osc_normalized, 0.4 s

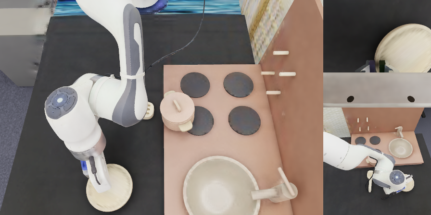R 744 -92 50, 22 9 -97, 91 35 24, 7. Camera 912 88 749, -45 -1 -89, 1 100 -1

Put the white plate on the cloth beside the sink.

[0.134, 0.080, -0.061, 0.003, -0.004, -0.022, 1.00]
